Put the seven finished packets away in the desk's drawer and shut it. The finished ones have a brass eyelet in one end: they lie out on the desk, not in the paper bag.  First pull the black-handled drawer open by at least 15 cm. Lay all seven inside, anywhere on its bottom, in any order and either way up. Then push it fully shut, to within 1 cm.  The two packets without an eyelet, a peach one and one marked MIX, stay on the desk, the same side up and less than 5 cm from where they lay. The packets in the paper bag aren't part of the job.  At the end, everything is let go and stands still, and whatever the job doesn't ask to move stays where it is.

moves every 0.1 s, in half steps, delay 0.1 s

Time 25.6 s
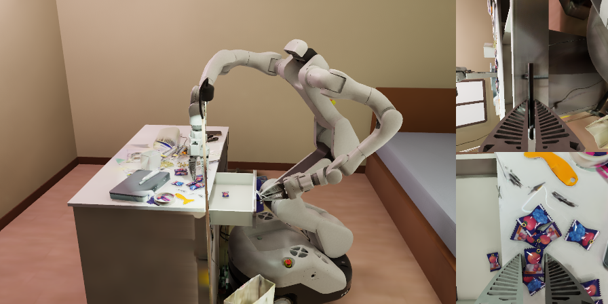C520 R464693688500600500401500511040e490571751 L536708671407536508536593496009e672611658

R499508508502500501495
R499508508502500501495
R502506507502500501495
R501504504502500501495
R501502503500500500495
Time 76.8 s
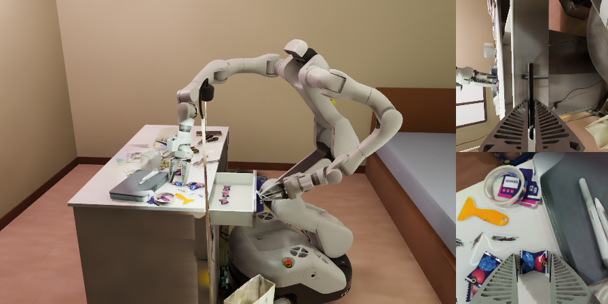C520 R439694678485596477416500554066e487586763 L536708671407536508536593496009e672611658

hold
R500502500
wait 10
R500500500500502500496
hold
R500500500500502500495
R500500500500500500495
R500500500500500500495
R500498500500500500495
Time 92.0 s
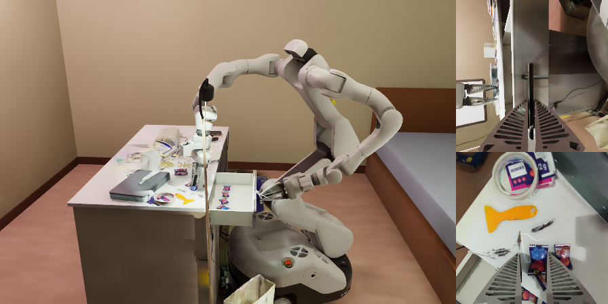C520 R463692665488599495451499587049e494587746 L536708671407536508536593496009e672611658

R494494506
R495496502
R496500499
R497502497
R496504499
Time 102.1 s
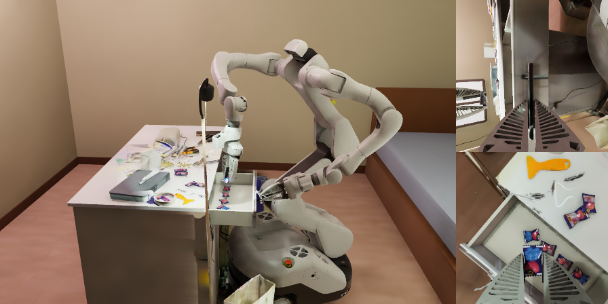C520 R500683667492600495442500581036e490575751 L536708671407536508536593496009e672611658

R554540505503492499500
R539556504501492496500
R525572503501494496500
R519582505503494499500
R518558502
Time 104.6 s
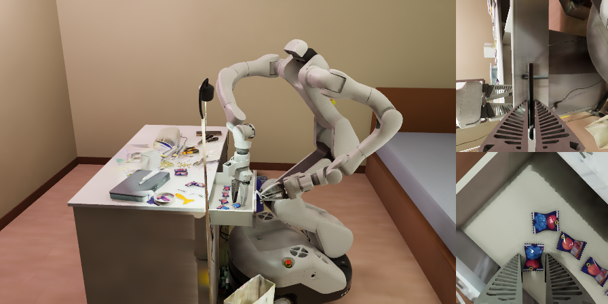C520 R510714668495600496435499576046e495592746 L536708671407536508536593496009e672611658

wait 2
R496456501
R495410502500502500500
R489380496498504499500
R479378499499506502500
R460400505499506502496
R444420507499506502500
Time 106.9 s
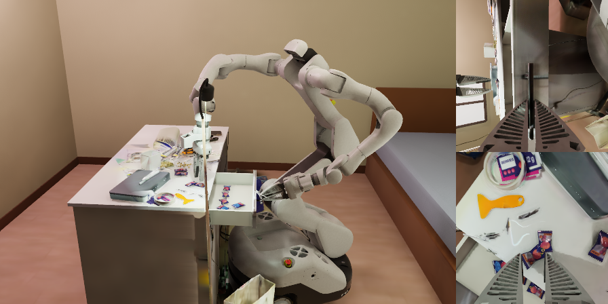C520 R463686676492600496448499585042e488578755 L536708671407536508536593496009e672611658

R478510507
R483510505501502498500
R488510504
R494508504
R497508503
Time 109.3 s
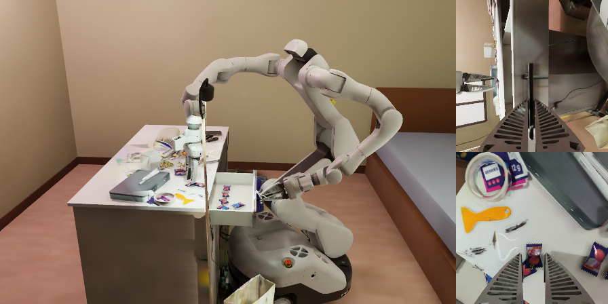C520 R455689677494600495451501587042e490583753 L536708671407536508536593496009e672611658

R499514502
R497512501
R498508499
R498508499e501516503
R498510499e501518503
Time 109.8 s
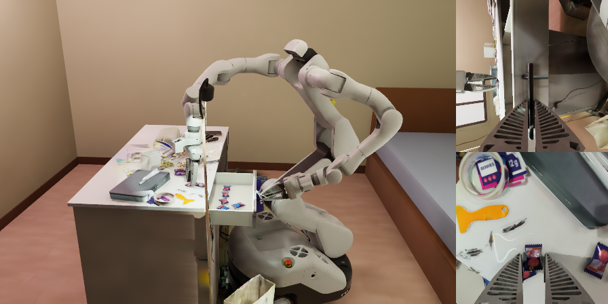C520 R455692678493600495451501587042e490585753 L536708671407536508536593496009e672611658

R500510500
R499506502
hold
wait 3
R497498497
R495498496
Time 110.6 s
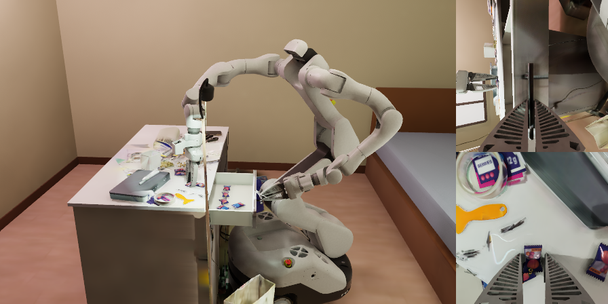C520 R455694678494600495451501587042e490587753 L536708671407536508536593496009e672611658

R495498496498500499495
R497498497497500501495
R498498495497502501495
R498498493498502499495
R496494492498502499495e504504495
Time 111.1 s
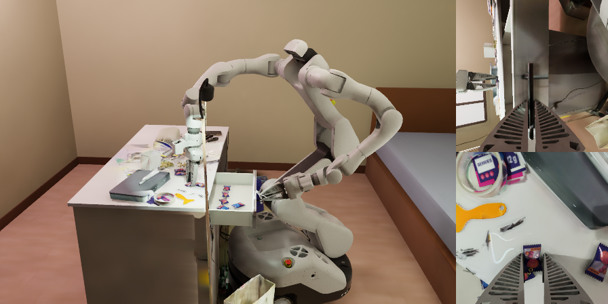C520 R455694678494600495451501587035e490587753 L536708671407536508536593496009e672611658

R502494494498502499495
R503494497500500500495
R498496499499502502495
R497494497499502502495
R497494497500500500495e502502494
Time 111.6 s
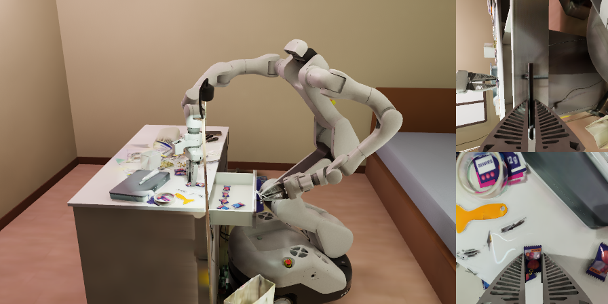C520 R455694678494600495451501587031e490588753 L536708671407536508536593496009e672611658

R494494498500500500508
R499496497
hold
hold
hold
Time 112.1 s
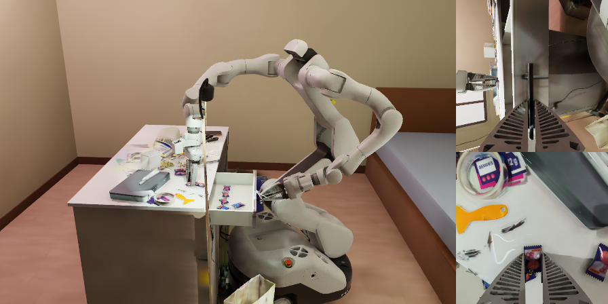C520 R455693678494600495451501587031e490588753 L536708671407536508536593496009e672611658

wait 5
R500500500500500500514
R500500500500500500506
hold
hold
hold
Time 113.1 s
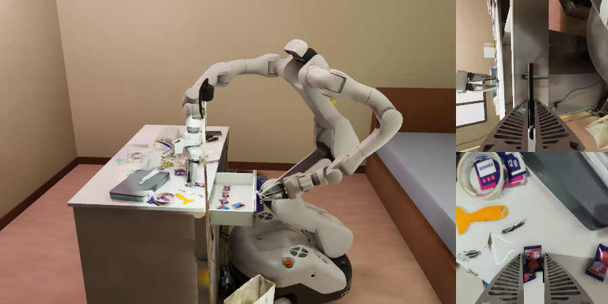C520 R455693678494600495451501587038e490588753 L536708671407536508536593496009e672611658

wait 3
R500502500
R500504500
R501504498
hold
R503502497
R505502498
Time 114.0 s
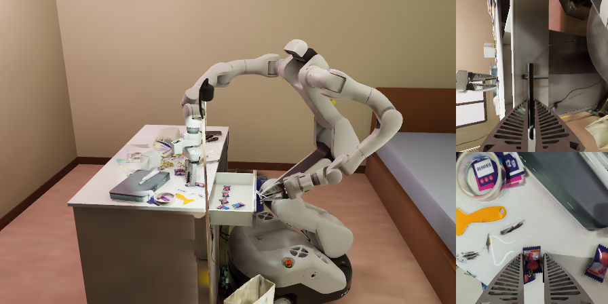C520 R454694678493600495452501588038e491588753 L536708671407536508536593496009e672611658

R503500497
R503500499
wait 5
R498502499
R498502499500500500495
R500502500500500500495
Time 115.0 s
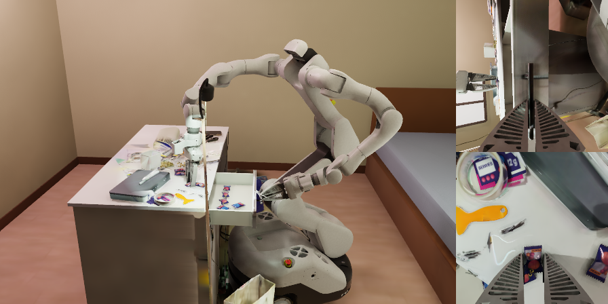C520 R454694677493600495452502587036e491588753 L536708671407536508536593496009e672611658

R504502501500500500495
R502502501500500500495
R497500501500500500495
R497500501500500500495
R502500501500500500495
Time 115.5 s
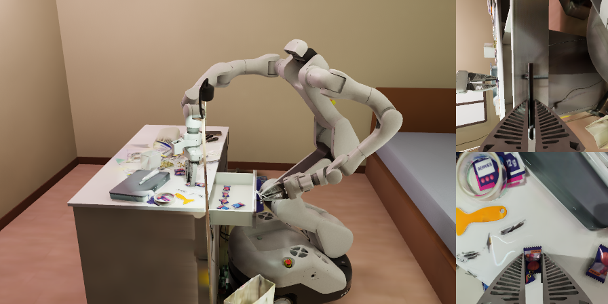C520 R454694678493600495452502588031e491588753 L536708671407536508536593496009e672611658

R502500501500500500495
R500500500500500500508
hold
hold
hold
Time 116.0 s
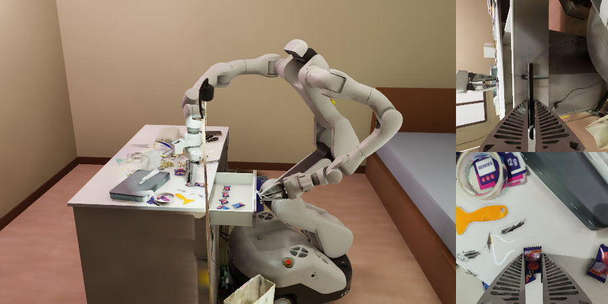C520 R455694678494600495451502587031e490588753 L536708671407536508536593496009e672611658

hold
R500498500
R500496500
R500492500
R500488500
R498490499
R498494499
R498494499
R498494499
R499496497
R499496497
hold
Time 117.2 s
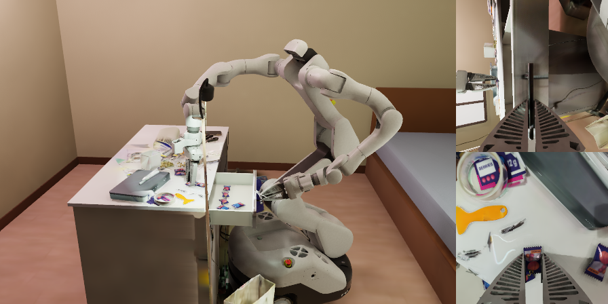C520 R455693678494600495451501587031e490587753 L536708671407536508536593496009e672611658

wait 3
R500484500
R500468500
R500452500
R497442501
R495462502
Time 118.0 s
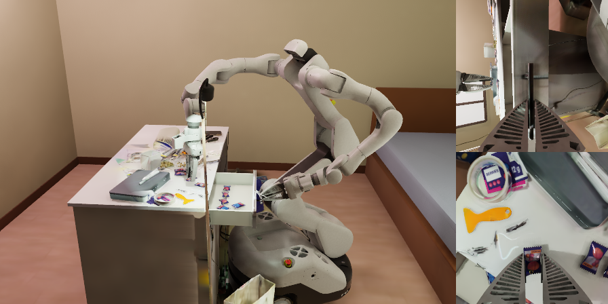C520 R455686677494600495451502587031e489584754 L536708671407536508536593496009e672611658

R495486502
hold
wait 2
R530502506500496500500
R560502511502492501500
R569502514502492501500
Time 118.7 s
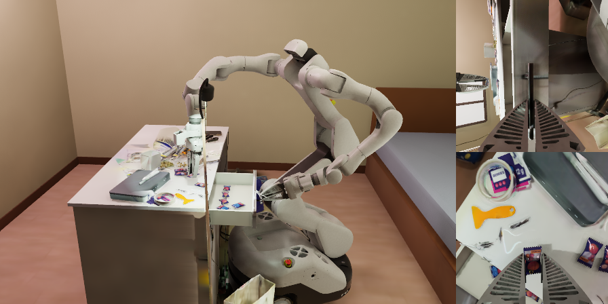C520 R459683678494600494449502586031e488580757 L536708671407536508536593496009e672611658

R545502512
R544502514500496500500
R557504514502494501500e493464519
R569506516502492501500e495460515
R545498506499494502500
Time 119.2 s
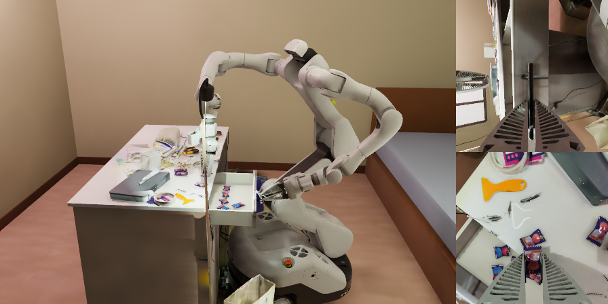C520 R474683681495600496444501583031e486575764 L536708671407536508536593496009e672611658

R549498507500494500500
R559504513500494500500
R571506515502492501500
R545504512e501470496
R545504512502494501500e502468494
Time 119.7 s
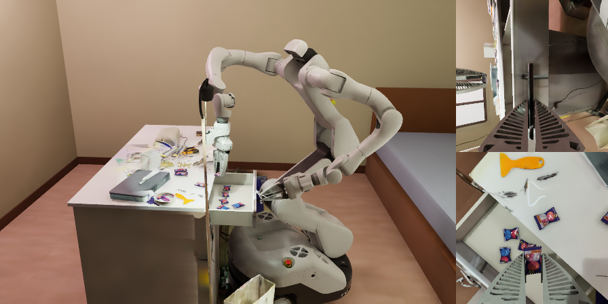C520 R489683683495600495439501579031e485570766 L536708671407536508536593496009e672611658

R557500506499492502500
R575504510500490500500
R550504510500494500500
R542520509500494500500
R546538508500492500500e505502481
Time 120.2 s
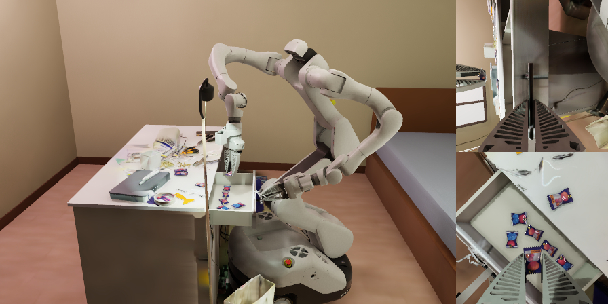C520 R502684685495600495434500575031e486566764 L536708671407536508536593496009e672611658

R548542509503492499500e506502477
R533552503502492501500
R517566500500494500500
R519582505501494498500
R514554503
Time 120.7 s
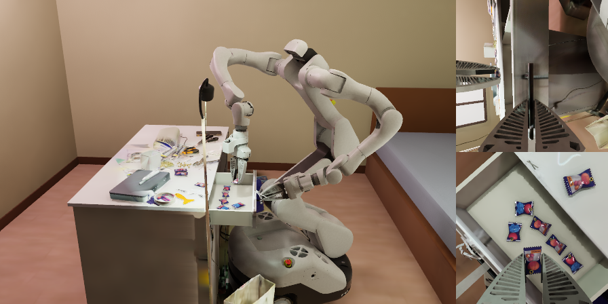C520 R509696686495600496430499571031e487570760 L536708671407536508536593496009e672611658

R512552502
R504556499
R508560503
R508548501
R506540500
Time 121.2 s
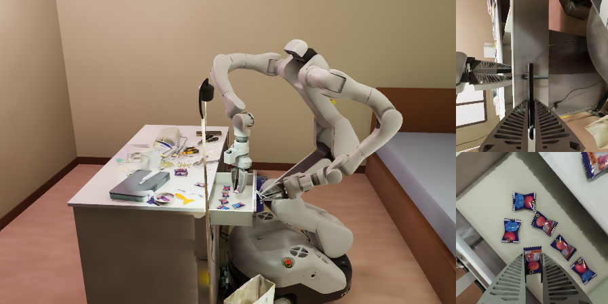C520 R511708686495600496429499570031e487578758 L536708671407536508536593496009e672611658

R504526499
R504524501
R504524501
R504524501
R504520501
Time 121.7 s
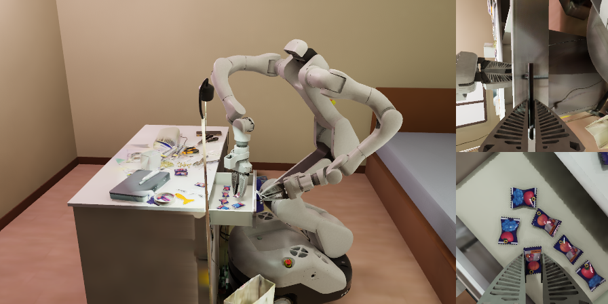C520 R511713686495600496429499570031e488582757 L536708671407536508536593496009e672611658

R502516501
R502512501500498500514
R502512501500498500512
R503504503500498500508
R505496504
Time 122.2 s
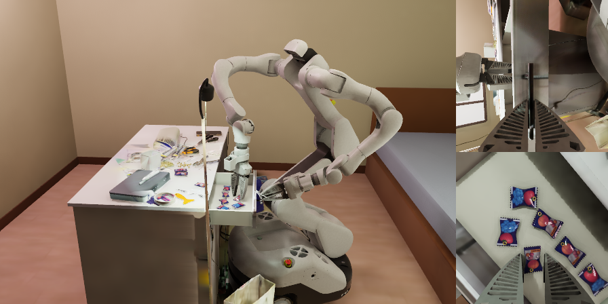C520 R511715686495600496429499570041e488583756 L536708671407536508536593496009e672611658

R505496504
hold
hold
hold
R498460499
R496420501
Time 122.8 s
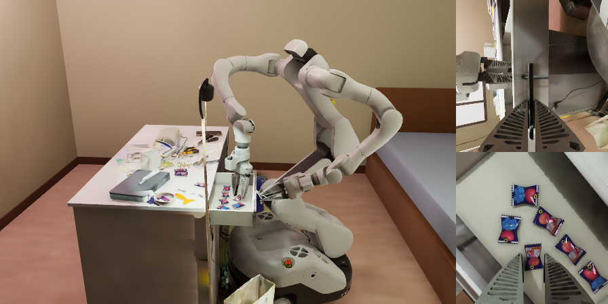C520 R512713687495600496428499570041e488581757 L536708671407536508536593496009e672611658

R489396496500496500515
R482394496500494500515
R471402492502490501521
R460412492502488501515
R441448487503488499509
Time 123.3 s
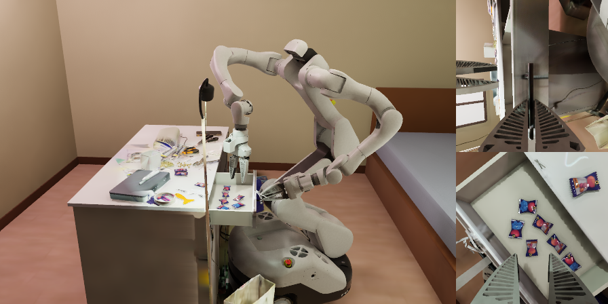C520 R509690686497600497425499566062e487568759 L536708671407536508536593496009e672611658

R428476482501490498500
R440492483501492498500
R446502485501490498500
R440508483501488498500
R438510482503490497500
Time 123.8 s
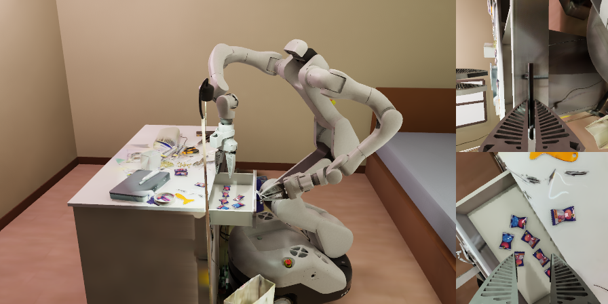C520 R492685683497600498419499559066e487566758 L536708671407536508536593496009e672611658

R440510483503490497500
R440512483501488496500
R448512485501490496500
R474510490503494497500
R480510491
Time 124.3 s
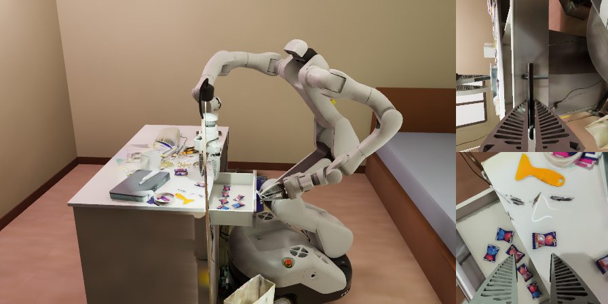C520 R476686679498600499415498552066e490574750 L536708671407536508536593496009e672611658

R478508490501494498500
R477508492501494496500
R488508493501496496500
R492510493e518510475
R494508494501496498500
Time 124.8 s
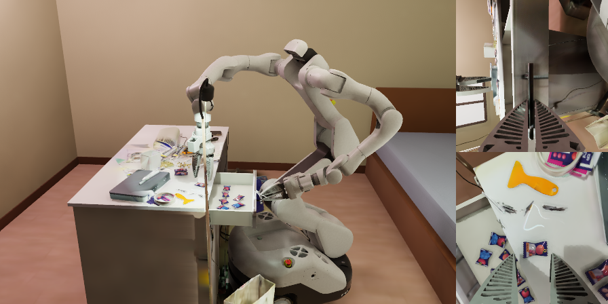C520 R469687677499600500413499549066e494579743 L536708671407536508536593496009e672611658

R488504498
R492502497
R496506499
R496508501501498498500
R496508501
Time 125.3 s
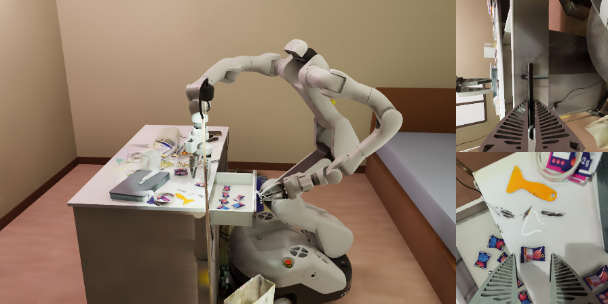C520 R466687676499600500412499547066e497580739 L536708671407536508536593496009e672611658

R499508502
R503506503
R504506506
R504506506
R503506503
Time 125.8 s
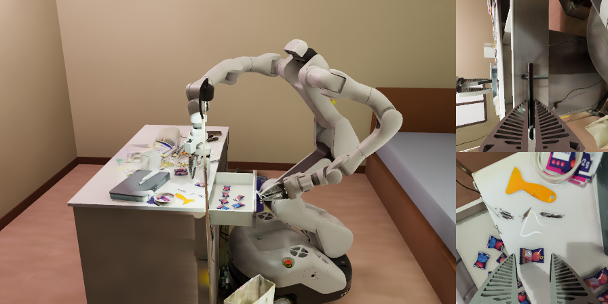C520 R465687676499600500412499547066e499581737 L536708671407536508536593496009e672611658

R501506503
R503504503
R503504503
hold
hold
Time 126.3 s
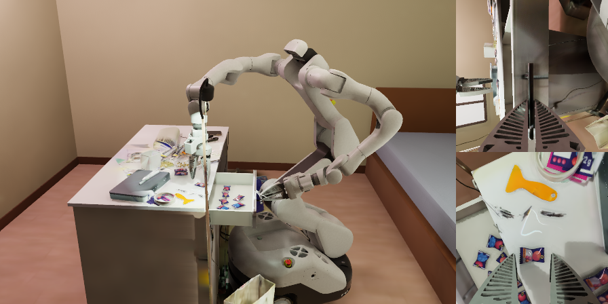C520 R466687676500600500412499547066e499582737 L536708671407536508536593496009e672611658

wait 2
R504510501
R506518502
R506518500
R504516499
R501514498
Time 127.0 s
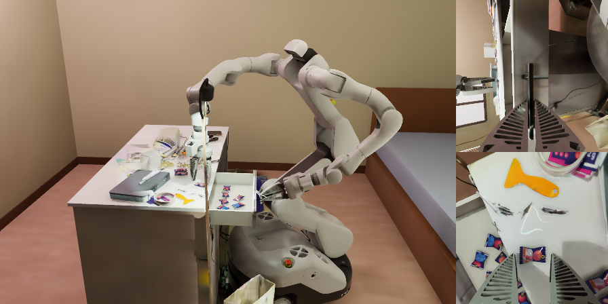C520 R467690677500600501412499547066e498583738 L536708671407536508536593496009e672611658

R501514496e507504492
R499510496
R503506492
R500508494
R501508496
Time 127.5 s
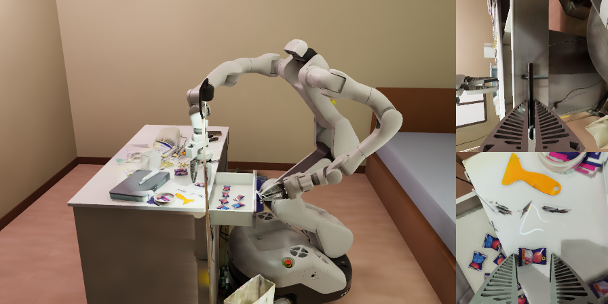C520 R467693677500600501412499547066e498584738 L536708671407536508536593496009e672611658

R501506496
R499504496e508498490
R499502496e508498490
R501498492
R501498492
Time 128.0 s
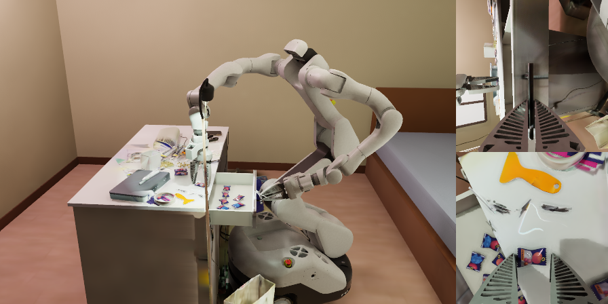C520 R467694678500600501412499547066e498584738 L536708671407536508536593496009e672611658

R503500492
R499500496
hold
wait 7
R500500500500498500495
R500500500500498500495
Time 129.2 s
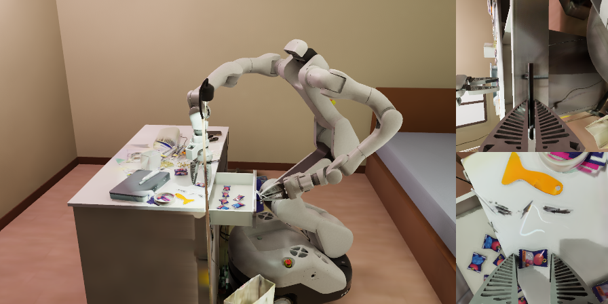C520 R467694677500600501411499547066e498584738 L536708671407536508536593496009e672611658

R500500500500500500495
R499500502500500500495
R499500502502500501495
R500500500502500501495e506504494
R504500501501500498495
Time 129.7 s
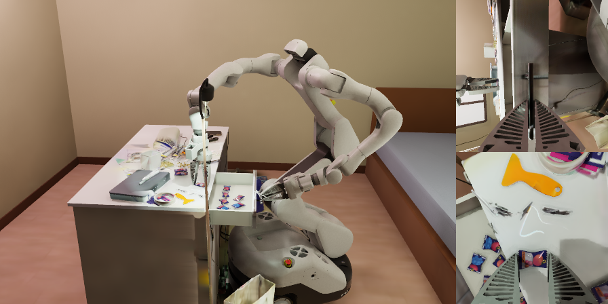C520 R466694676499600500411499546057e499584738 L536708671407536508536593496009e672611658

R503500503501500498495
R499500504500500500495
R499500502500500500495
R498500499500500500495
R498500499500500500495
